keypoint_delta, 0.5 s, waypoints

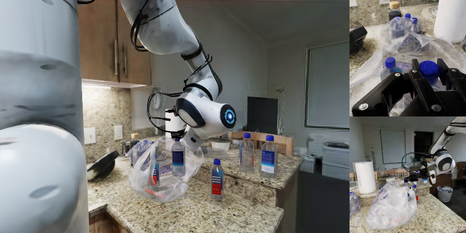R 12 145 766, -41 33 85, 90 -1 44, 31. Camera 435, 0 7 100, 100 1 0

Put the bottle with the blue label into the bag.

R455585612535500518480502490
